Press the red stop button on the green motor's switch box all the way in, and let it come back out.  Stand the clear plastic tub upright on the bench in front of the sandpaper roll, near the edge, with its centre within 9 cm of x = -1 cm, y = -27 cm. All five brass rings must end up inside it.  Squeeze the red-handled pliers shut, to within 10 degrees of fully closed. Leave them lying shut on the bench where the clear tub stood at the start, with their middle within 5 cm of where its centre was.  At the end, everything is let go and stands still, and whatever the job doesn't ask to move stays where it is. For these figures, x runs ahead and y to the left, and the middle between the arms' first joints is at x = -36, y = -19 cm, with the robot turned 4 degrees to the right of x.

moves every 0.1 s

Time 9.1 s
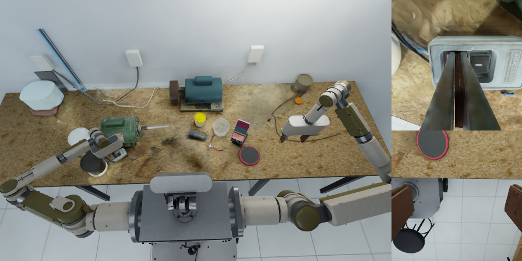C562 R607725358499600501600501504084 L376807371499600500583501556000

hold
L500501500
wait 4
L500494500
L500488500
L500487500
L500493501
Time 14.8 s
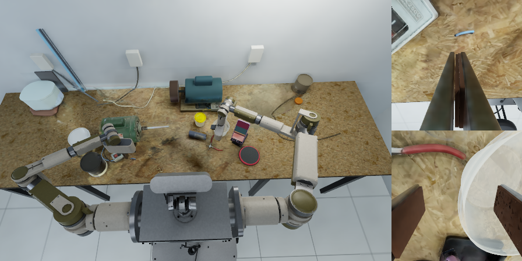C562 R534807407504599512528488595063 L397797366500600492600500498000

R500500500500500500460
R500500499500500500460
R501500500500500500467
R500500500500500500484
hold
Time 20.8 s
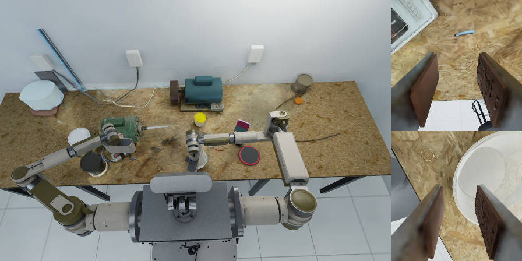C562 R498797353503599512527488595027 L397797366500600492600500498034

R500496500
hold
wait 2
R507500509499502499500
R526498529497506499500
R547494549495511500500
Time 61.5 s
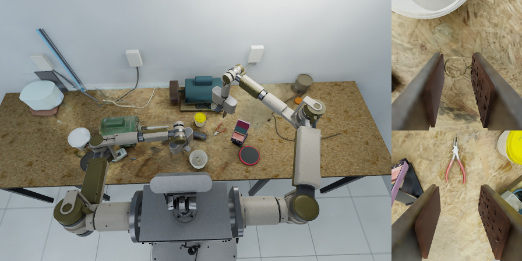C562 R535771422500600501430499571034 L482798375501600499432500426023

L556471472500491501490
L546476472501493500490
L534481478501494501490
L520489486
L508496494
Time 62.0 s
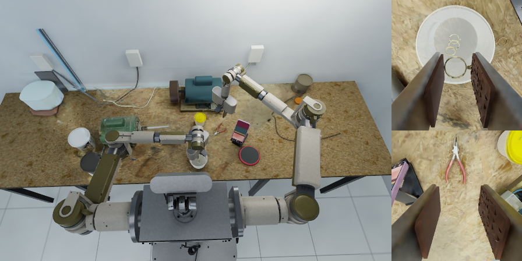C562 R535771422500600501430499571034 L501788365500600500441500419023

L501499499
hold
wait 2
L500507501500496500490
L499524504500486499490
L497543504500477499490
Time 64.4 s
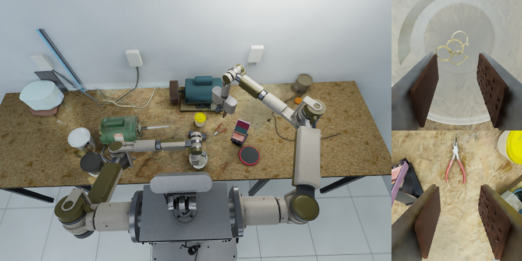C562 R535771422500600501430499571034 L499805366500600500492500400034

L507468499501483500500
L506470499500485500500
L504480499500490500500
L502493500501497500500
hold
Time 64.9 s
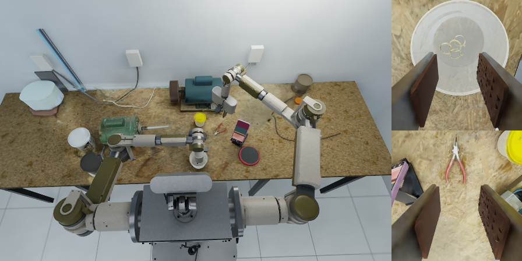C562 R535771422500600501430499571034 L501795366500600501510501401034

hold
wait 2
L499500498500498500500
L495499492500494500500
L489498486499490500500
L485497481499486500500
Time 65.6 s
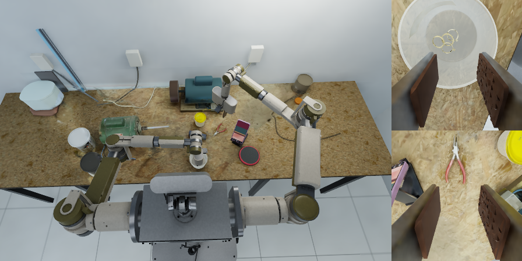C562 R535771422500600501430499571034 L498794361500600500522500402034

L482497477500483500500
L480496475500482500500
L480496476500483500500
L481497479500485500500
L485497483500489500500
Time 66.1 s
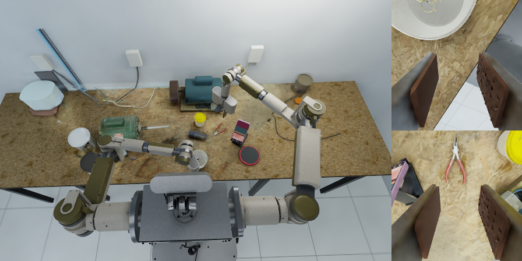C562 R535771422500600501430499571034 L490792349500600500550500413034

L491498490500493500500
L497500497
hold
hold
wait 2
L501506501
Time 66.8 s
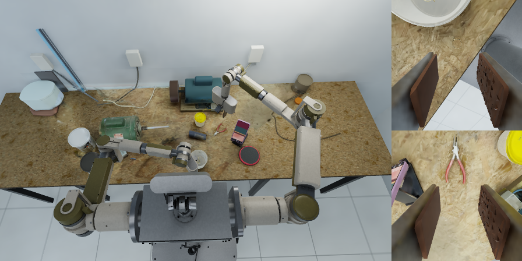C562 R535771422500600501430499571034 L488792347500600500555500416034

L502523503
L502542503500500499500
L500553498
L497549494
L497535493499500501500
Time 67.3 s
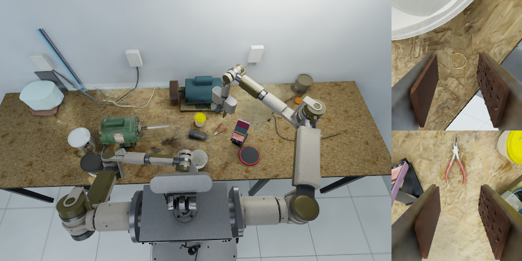C562 R535771422500600501430499571034 L488813347501600500555500416034

L498515496
L500503499
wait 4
L500501500
L500502500
L500502500
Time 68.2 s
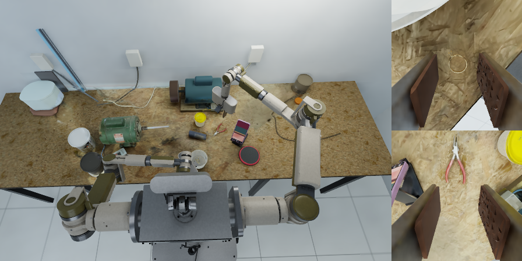C562 R535771422500600501430499571034 L487816347500600500555500416034

L500502500
L499503500
L499503500
L500503500
L500502500
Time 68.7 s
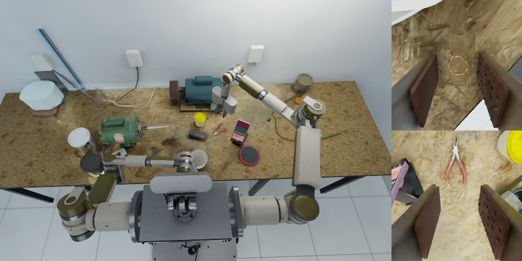C562 R535771422500600501430499571034 L487817347500600500555500416034

L500502500
hold
hold
hold
hold
L500500500500500500466
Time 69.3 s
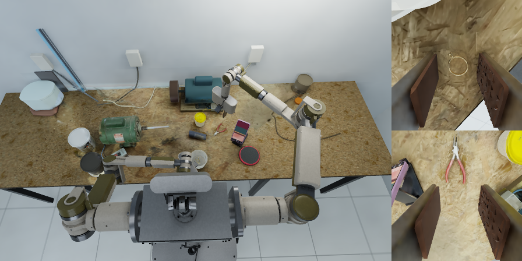C562 R535771422500600501430499571034 L487818347500600500555500416026

L500500500500500500466
L500500500500500500483
L500500500500500500483
L500500500500500500483
L501494501
L501488501
L501486502
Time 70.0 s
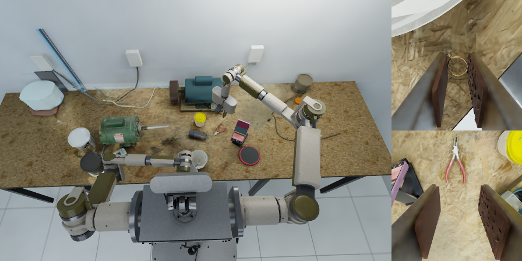C562 R535771422500600501430499571034 L487815347500600500555500416017

L502486502
L502486502
L501486502
L501490502
L501490502
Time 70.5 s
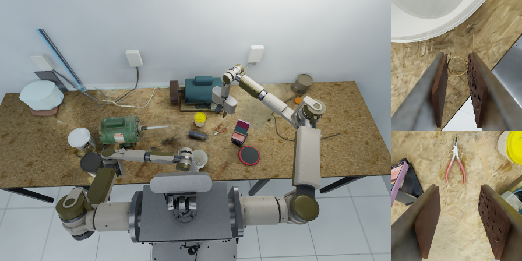C562 R535771422500600501430499571034 L488808348500600500555500416017

L501487501
L501486502
L502486502
L502486502
L502486502
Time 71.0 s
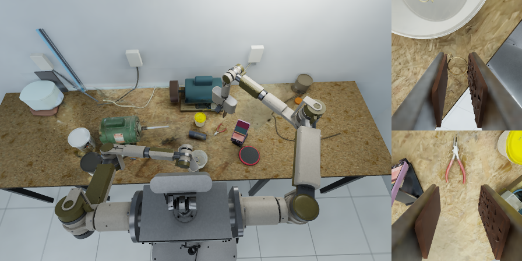C562 R535771422500600501430499571034 L488802349499600500555500416017

L501491502
L500496501
hold
hold
hold
L507492511
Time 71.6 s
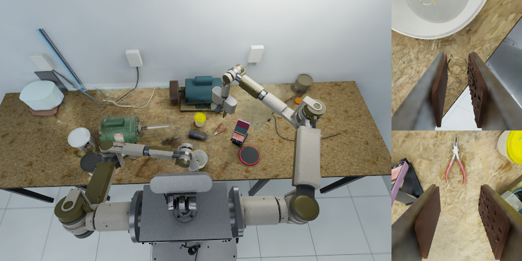C562 R535771422500600501430499571034 L489799350500600500555500416017

L524471533500500501490
L538451548
L534454538
L517477516
L503495503
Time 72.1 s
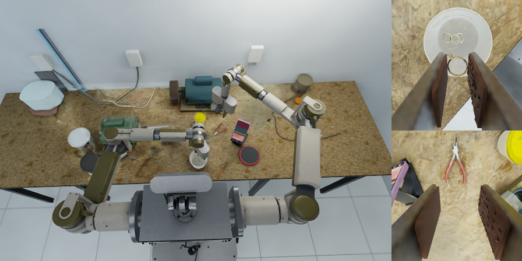C562 R535771422500600501430499571034 L501783365499600500555501417017

hold
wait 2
L502508502500500499490
L505529505
L506552506
L505562503
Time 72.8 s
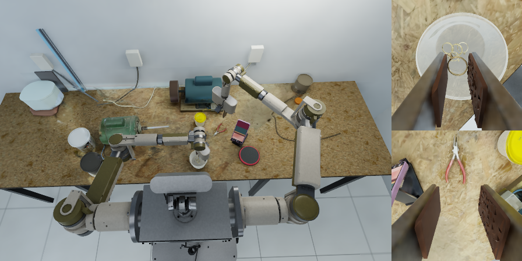C562 R535771422500600501430499571034 L502794368500600501555501416017

L503559496
L501542494
L500518495
L500503499
hold
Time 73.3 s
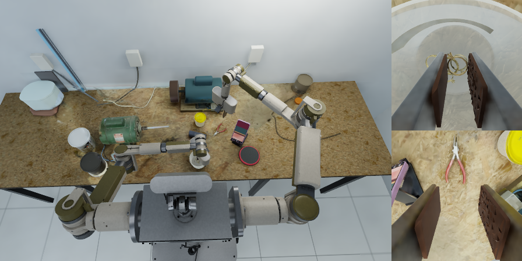C562 R535771422500600501430499571034 L503812366500600500555500416017

hold
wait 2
L500495500500500500517
L500489500500500500517
L500493500500500500509
L500498500
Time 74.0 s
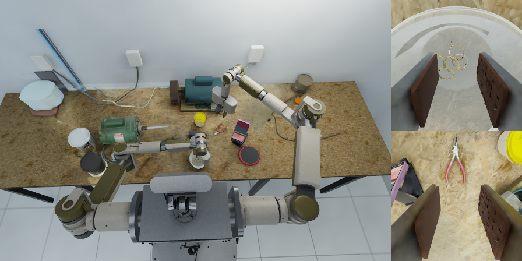C562 R535771422500600501430499571034 L504809367500600500554500416034

hold
hold
L500492501
L499471502
L497451502
L494441499
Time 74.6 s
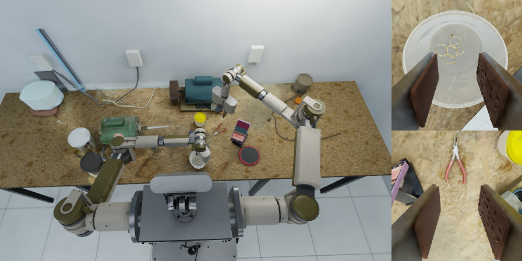C562 R535771422500600501430499571034 L503795366500600499555499416034

L493448496
L494465497
L497485500
L499497501
hold
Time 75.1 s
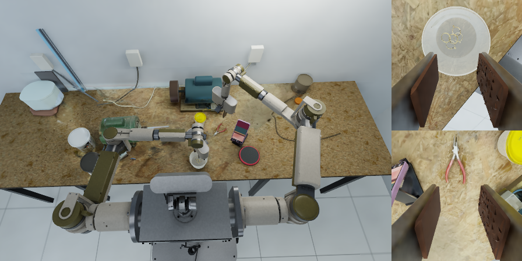C562 R535771422500600501430499571034 L501783365500600500554500416034

hold
hold
hold
hold
hold
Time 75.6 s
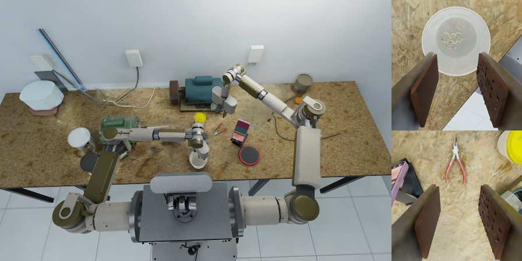C562 R535771422500600501430499571034 L501783365500600500554500416034

hold
hold
hold
hold
hold
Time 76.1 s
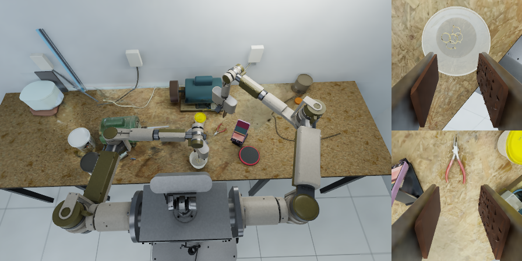C562 R535771422500600501430499571034 L501783365500600500554500416034

done
